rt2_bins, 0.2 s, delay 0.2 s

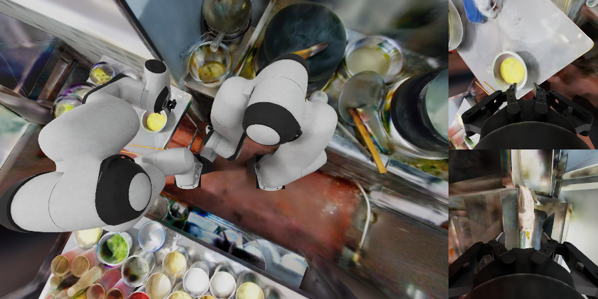R 304 -25 44, 85 -41 -34, 30 -15 94, 85. L 298 360 129, -12 37 -92, 32 -86 -39, 41. Camera -8 -32 864, 12 7 -99, 1 -100 -7

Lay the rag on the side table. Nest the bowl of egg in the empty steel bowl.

0 128 128 128 128 128 128 0 128 128 128 128 128 128 131
